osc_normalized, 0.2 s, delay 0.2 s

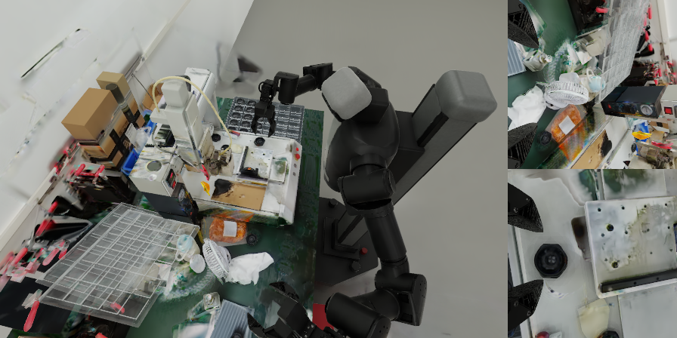R 386 -211 200, 4 29 -96, 99 -14 0, 63. L 270 557 366, 71 -40 -58, -49 -87 -1, 92. Camera 259 670 1201, 11 -55 -83, -98 -19 0

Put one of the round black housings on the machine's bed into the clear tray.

[-0.002, 0.000, -0.004, 0.003, -0.001, 0.001, -0.37, 0.000, 0.000, 0.000, 0.000, 0.000, 0.000, -1.00]
